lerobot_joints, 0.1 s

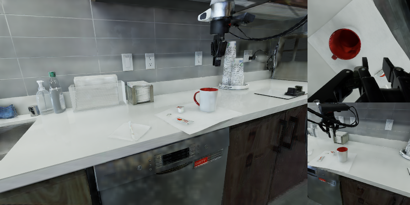R joints -10 -7 -1 -118 1 117 -74, 537 -96 243, 6 -3 -100, -89 44 -7, 30. Camera 9 390 270, 90 -32 -28, -35 -94 -4
{"j1.pos": -9.7, "j2.pos": -6.6, "j3.pos": -0.5, "j4.pos": -118.3, "j5.pos": 0.8, "j6.pos": 117.2, "j7.pos": -74.4, "grip.pos": 34}

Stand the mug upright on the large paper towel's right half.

{"done": true}
